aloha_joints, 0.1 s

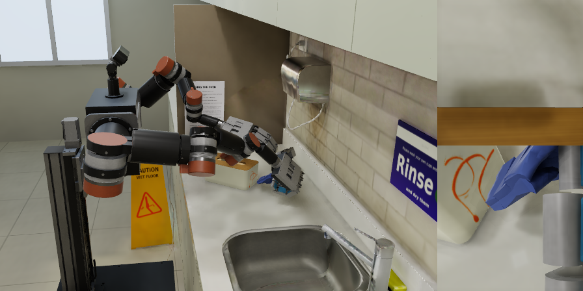R joints -10 93 147 41 62 -29 -61, 640 -116 93, -48 75 -44, -37 28 88, 0, tips -98 -78 126, -87 -92 122, -50 -87 90, -26 -103 87. L joints -44 111 -160 78 -49 -50 98, 533 38 113, 14 37 -92, 99 -8 12, 143, tips -103 37 147, -157 205 126, -125 219 128, -95 235 127. Camera 173 -1768 840, 13 93 -34, 99 -14 0
[-0.773, 1.943, -2.799, 1.363, -0.848, -0.880, 1.717, 0.99, -0.103, 0.037, 0.147, -0.157, 0.205, 0.126, -0.125, 0.219, 0.128, -0.095, 0.235, 0.127, -0.166, 1.628, 2.573, 0.722, 1.077, -0.498, -1.070, 0.00, -0.098, -0.078, 0.126, -0.087, -0.092, 0.122, -0.050, -0.087, 0.090, -0.026, -0.103, 0.087]

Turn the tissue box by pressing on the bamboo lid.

[-0.773, 1.943, -2.799, 1.363, -0.848, -0.880, 1.717, 1.00, -0.103, 0.037, 0.147, -0.158, 0.206, 0.126, -0.125, 0.219, 0.128, -0.095, 0.235, 0.127, -0.231, 1.638, 2.651, 0.649, 1.097, -0.421, -1.162, 0.00, -0.097, -0.078, 0.125, -0.087, -0.093, 0.122, -0.050, -0.087, 0.089, -0.026, -0.103, 0.087]
